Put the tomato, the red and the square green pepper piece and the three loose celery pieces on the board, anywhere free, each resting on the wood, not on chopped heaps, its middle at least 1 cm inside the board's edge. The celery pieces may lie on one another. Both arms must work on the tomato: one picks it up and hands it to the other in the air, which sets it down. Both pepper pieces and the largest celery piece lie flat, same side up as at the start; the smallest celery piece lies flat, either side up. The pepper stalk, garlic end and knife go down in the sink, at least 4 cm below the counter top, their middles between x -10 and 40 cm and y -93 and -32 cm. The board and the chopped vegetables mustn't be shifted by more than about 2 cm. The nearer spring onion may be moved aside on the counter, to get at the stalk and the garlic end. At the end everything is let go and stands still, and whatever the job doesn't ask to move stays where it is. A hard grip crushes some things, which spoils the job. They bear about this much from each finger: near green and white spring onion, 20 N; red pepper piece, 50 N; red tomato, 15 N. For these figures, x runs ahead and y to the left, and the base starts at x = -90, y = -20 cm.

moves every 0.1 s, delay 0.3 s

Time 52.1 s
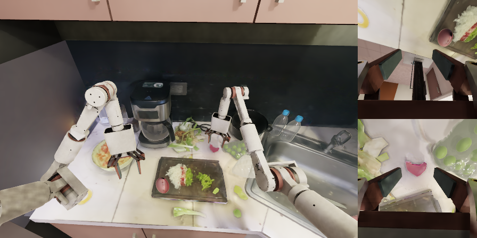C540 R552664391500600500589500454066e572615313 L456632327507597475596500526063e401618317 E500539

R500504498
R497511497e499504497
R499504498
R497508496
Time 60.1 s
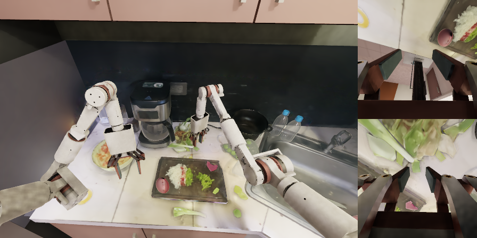C540 R527664392502600503581497559035e561607314 L456632327507597475596500526063e401618317 E500539

hold
hold
hold
hold
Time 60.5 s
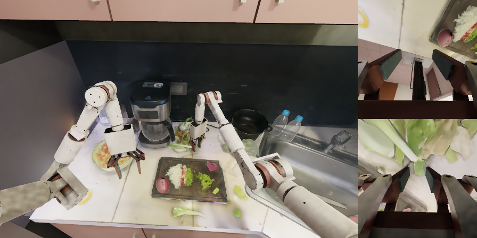C540 R526670390502600501578498563035e561610313 L456632327507597475596500526063e401618317 E500539

R501504501e501501500
R503510501e502504499
R504510501e502504498
R502506500e501503499
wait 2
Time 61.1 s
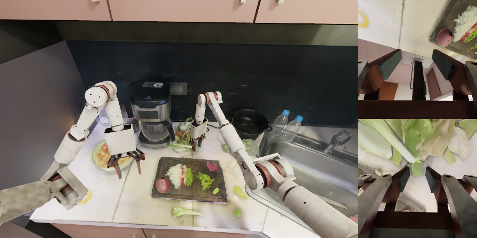C540 R527671391502600502578497562035e561610313 L456632327507597475596500526063e401618317 E500539

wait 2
R500500500500500500495
R500500500500500500495
R501500500500500500491
R501500500500500500491
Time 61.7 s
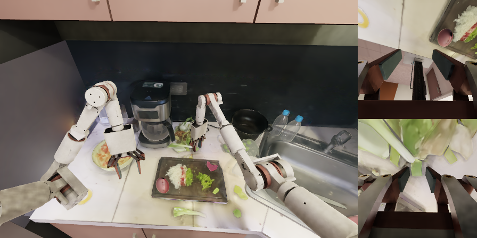C540 R527672391502600502578497563034e561610312 L456632327507597475596500526063e401618317 E500539

R500500500500500500491
R501500500500500500491
R500500500500500500491
R501501500500500500491
